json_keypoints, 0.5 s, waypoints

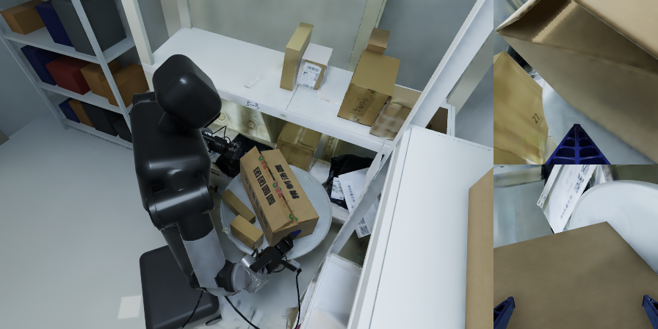R 403 -197 98, 89 32 -34, -36 1 -93, 103. L 376 307 119, 78 -53 -32, -62 -63 -46, 0. Camera 17 -617 1228, 22 61 -76, 94 -34 0
{"right": {"points": [296.9, -235.0, 138.2, 425.3, -197.4, 155.2, 381.1, -196.6, 40.0]}, "left": {"points": [281.9, 371.6, 157.1, 369.5, 301.2, 113.9, 381.9, 313.8, 123.2]}}

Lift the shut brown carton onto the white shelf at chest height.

{"right": {"points": [300.6, -222.2, 136.8, 427.6, -180.1, 154.3, 383.4, -179.8, 39.1]}, "left": {"points": [281.7, 351.1, 156.3, 369.1, 280.5, 112.9, 381.6, 293.1, 122.3]}}
